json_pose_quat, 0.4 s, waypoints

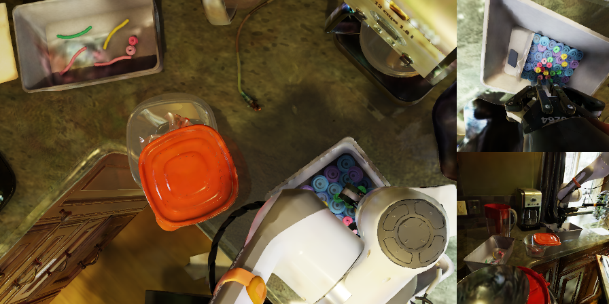R 427 -310 75, 1 0 -100, 51 86 1, 21. Camera 468 -213 999, 5 16 -99, 6 -99 -16
{"arm": {"position": [0.427, -0.310, 0.075], "rotation": [0.003, 0.263, 0.965, 0.003], "gripper": 0.021}}

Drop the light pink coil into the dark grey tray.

{"arm": {"position": [0.430, -0.314, 0.035], "rotation": [-0.001, 0.277, 0.961, -0.001], "gripper": 0.022}}
